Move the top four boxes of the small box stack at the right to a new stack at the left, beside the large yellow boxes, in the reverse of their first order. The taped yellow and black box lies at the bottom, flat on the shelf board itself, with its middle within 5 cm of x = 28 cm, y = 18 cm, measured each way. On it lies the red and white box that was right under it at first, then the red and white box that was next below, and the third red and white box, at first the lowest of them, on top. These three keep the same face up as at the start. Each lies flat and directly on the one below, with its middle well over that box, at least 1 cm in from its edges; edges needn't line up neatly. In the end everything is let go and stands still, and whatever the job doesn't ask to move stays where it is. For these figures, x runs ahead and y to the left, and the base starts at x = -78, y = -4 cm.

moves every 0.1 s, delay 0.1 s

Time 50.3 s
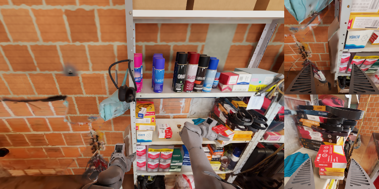C527 R636649395585540534537501407119e541592286 L474659366503563578600501496119e445604221 E500527

hold
R500500501500500500463
R500500500500500500463
R500500500500500500480
R500500500500500500483
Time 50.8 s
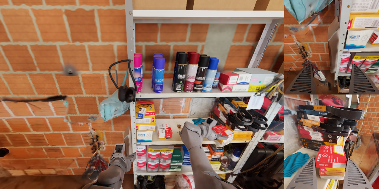C527 R636649395585540534537501407099e541592286 L474659366503563578600501496119e445604221 E500527

R500500500500500500484
R500500500500500500484
R498496499
R495492499
R493492498
R493492497
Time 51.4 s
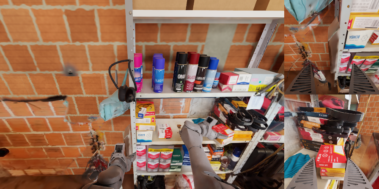C527 R634647395585541535537502407099e540592286 L474659366503563578600501496119e445604221 E500527

R496495497
R498499498
hold
hold
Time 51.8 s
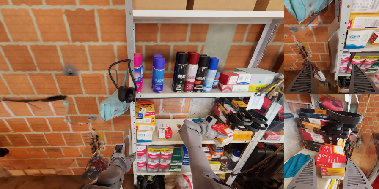C527 R634646395585540535537502407099e539593285 L474659366503563578600501496119e445604221 E500527

hold
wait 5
R493499501500498500490
R486499503500496500490
R472498506500492500490
